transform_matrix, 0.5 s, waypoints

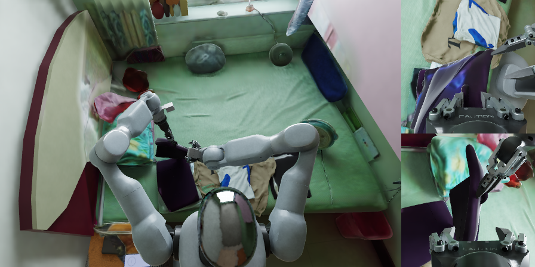R 462 133 413, 49 44 -75, 87 -30 40, 77. L 505 206 413, -31 -29 -90, -86 -31 40, 32. Camera -23 49 1462, 49 1 -87, -2 -100 -2
right matrix: 0.047 0.869 0.493 0.462 0.846 -0.297 0.443 0.133 0.531 0.397 -0.749 0.413; gripper: 0.077
left matrix: 0.400 -0.861 -0.315 0.505 -0.904 -0.313 -0.292 0.206 0.153 0.401 -0.903 0.413; gripper: 0.032

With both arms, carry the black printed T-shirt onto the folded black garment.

right matrix: 0.049 0.862 0.504 0.464 0.852 -0.299 0.430 0.133 0.522 0.408 -0.749 0.411; gripper: 0.076
left matrix: 0.397 -0.864 -0.310 0.506 -0.907 -0.317 -0.277 0.209 0.142 0.391 -0.910 0.413; gripper: 0.000
